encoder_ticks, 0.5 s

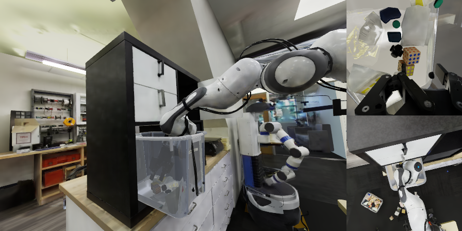R joints 9 56 -14 -70 47 135 -18, 819 55 117, 28 35 -89, 14 91 40, 59. Camera 382 513 379, 56 -82 7, -82 -57 -6
2149,2682,1894,1247,2583,3589,1848,59

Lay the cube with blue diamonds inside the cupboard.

2127,2707,1907,1284,2590,3579,1864,58
